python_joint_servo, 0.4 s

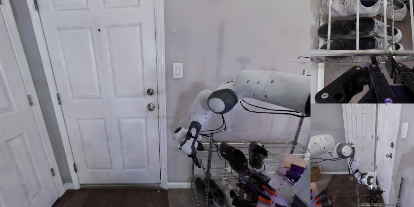R joints 7 78 -11 -82 -14 140 -36, 537 -105 -228, -29 -36 -89, -78 62 0, 19. Camera 55 616 499, 79 -55 -26, -58 -81 -4
arm.servo_j([0.125, 1.362, -0.200, -1.423, -0.241, 2.445, -0.626])
arm.gripper.move(0.019)

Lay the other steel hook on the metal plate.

arm.servo_j([0.125, 1.322, -0.196, -1.470, -0.241, 2.459, -0.631])
arm.gripper.move(0.000)
